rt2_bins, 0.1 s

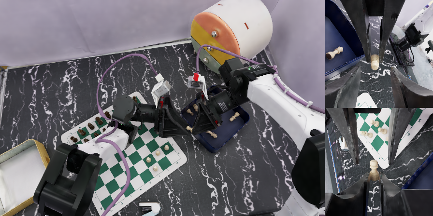R 326 -132 131, -12 86 -50, 72 -27 -64, 14. L 335 -101 131, -30 -95 5, -71 26 66, 45. Camera 144 2 754, 39 -7 -92, -18 -98 0

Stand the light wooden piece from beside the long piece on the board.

0 128 128 128 128 128 128 255 129 129 128 128 128 128 124
